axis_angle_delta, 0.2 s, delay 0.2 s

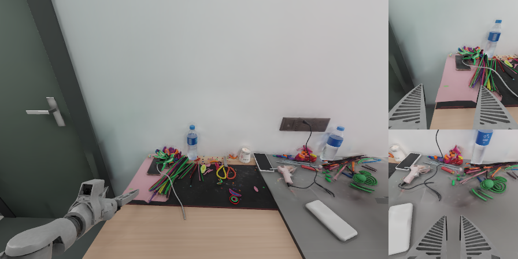R 440 -687 118, 61 6 -79, 11 -99 1, 30. L 500 320 96, 88 -8 -47, -9 -100 0, 119. Base. Camera 42 27 615, 89 0 -46, 0 -100 0

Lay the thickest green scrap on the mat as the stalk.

right position: 0.0 0.0 0.0; rotation: -0.30 0.95 -0.08 0.1; gripper: 3.0
left position: 0.0 0.0 0.0; rotation: 0.58 0.16 0.80 0.1; gripper: 11.8
base: 1.9 0.0 0.0
